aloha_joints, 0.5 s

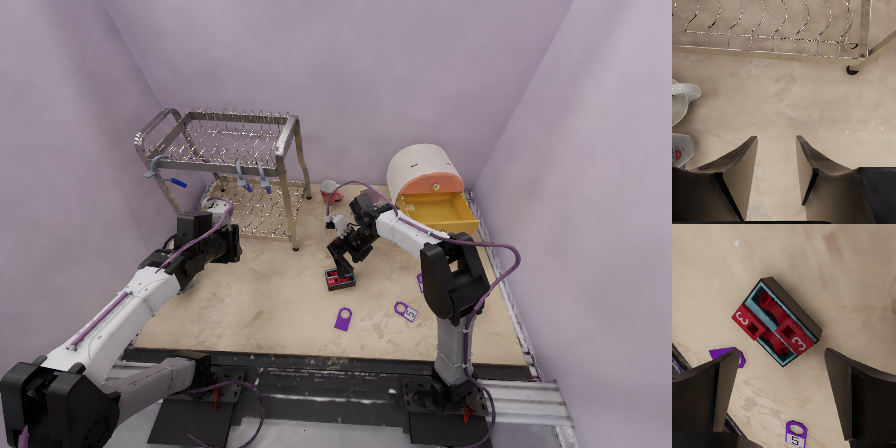R joints 27 115 87 -47 -28 -23, 332 -57 72, -1 53 -85, 81 -50 -32, 85. L joints -7 64 48 -25 -5 -4, 318 277 167, 75 -1 -66, -1 -100 0, 38. Camera -91 -47 801, 63 4 -78, 4 -100 -1
[-0.115, 1.115, 0.844, -0.438, -0.081, -0.069, 0.43, 0.471, 2.005, 1.525, -0.815, -0.492, -0.394, 0.96]

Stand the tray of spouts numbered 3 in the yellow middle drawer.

[-0.115, 1.115, 0.844, -0.438, -0.081, -0.069, 0.42, 0.441, 1.975, 1.478, -0.816, -0.675, -0.923, 0.96]
